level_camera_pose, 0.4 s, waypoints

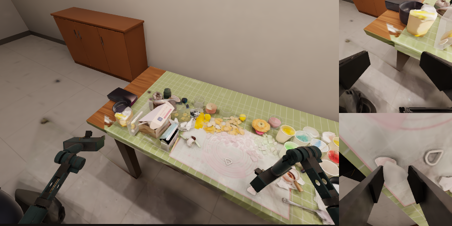R 417 778 269, -1 100 0, 89 0 46, 36. L -403 731 503, 0 65 76, 100 1 0, 80. Base. Camera 824, 0 73 69, 100 0 0
R604694317499600500589500546036 L399683376500565576600501500080 B500500500

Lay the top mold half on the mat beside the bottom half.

R618698316501600501593499538030 L399683376500565576600501500079
